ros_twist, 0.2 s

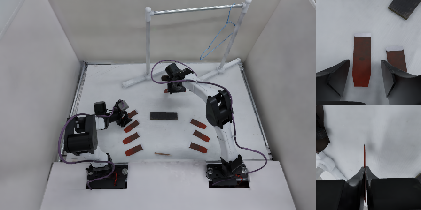R 462 -27 78, 36 -1 -93, -93 -8 -36, 2. L 316 225 27, 51 -73 -46, -81 -58 2, 55. Camera -162 53 978, 50 -1 -87, -1 -100 0

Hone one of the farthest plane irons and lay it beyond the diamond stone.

right_twist: {linear: {x: 0.000, y: 0.000, z: 0.000}, angular: {x: 0.00, y: 0.00, z: 0.00}}
right_gripper: {position: 0.000}
left_twist: {linear: {x: 0.000, y: 0.000, z: 0.000}, angular: {x: 0.00, y: -0.02, z: 0.00}}
left_gripper: {position: 0.056}
